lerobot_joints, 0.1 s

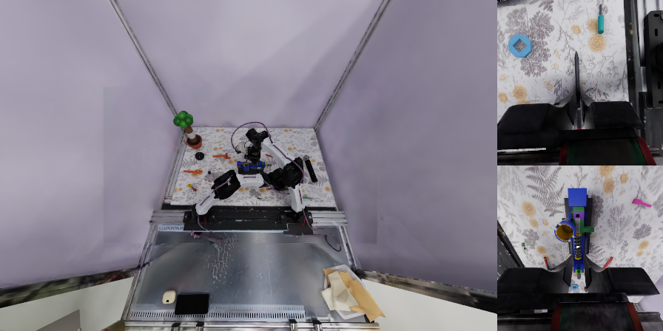R joints 35 122 118 -74 -16 -51, 343 -35 137, 0 34 -94, 100 -3 -1, 24. L joints -67 133 95 -5 19 16, 190 -248 19, -2 -77 -64, -100 2 1, 9. Camera -175 -4 972, 50 0 -87, 1 -100 0
{"right_j1.pos": 35.4, "right_j2.pos": 122.5, "right_j3.pos": 117.9, "right_j4.pos": -74.4, "right_j5.pos": -16.3, "right_j6.pos": -51.2, "right_grip.pos": 28, "left_j1.pos": -66.7, "left_j2.pos": 133.4, "left_j3.pos": 95.2, "left_j4.pos": -4.6, "left_j5.pos": 19.1, "left_j6.pos": 15.7, "left_grip.pos": 10}

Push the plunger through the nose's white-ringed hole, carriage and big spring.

{"right_j1.pos": 35.4, "right_j2.pos": 122.5, "right_j3.pos": 117.9, "right_j4.pos": -74.4, "right_j5.pos": -16.3, "right_j6.pos": -51.2, "right_grip.pos": 26, "left_j1.pos": -65.6, "left_j2.pos": 125.9, "left_j3.pos": 89.6, "left_j4.pos": -5.8, "left_j5.pos": 19.3, "left_j6.pos": 17.1, "left_grip.pos": 0}
